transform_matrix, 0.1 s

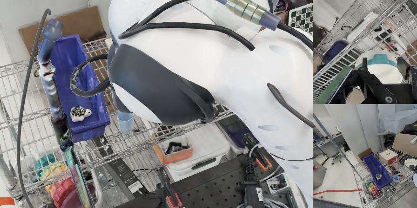R 543 5 83, 28 -24 -93, 66 75 0, 56. Camera -109 351 856, 64 -26 -73, -38 -93 0
matrix: -0.700 0.657 0.280 0.543 0.609 0.754 -0.245 0.005 -0.372 -0.001 -0.928 0.083; gripper: 0.056

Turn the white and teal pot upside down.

matrix: -0.691 0.664 0.285 0.556 0.611 0.747 -0.262 -0.003 -0.387 -0.007 -0.922 0.052
